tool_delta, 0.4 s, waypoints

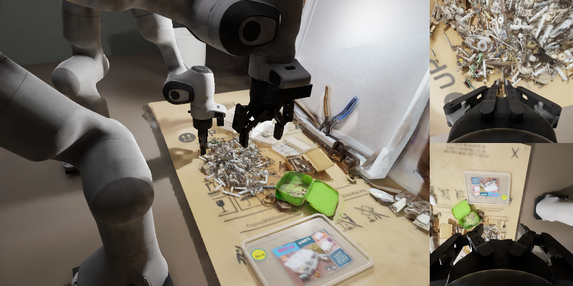R 108 345 570, -3 100 -1, -90 -3 -44, 85. L -47 625 960, 0 100 1, 3 1 -100, 11. Camera 647, 0 53 85, 100 0 0

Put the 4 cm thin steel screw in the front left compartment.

L505501503499500502501
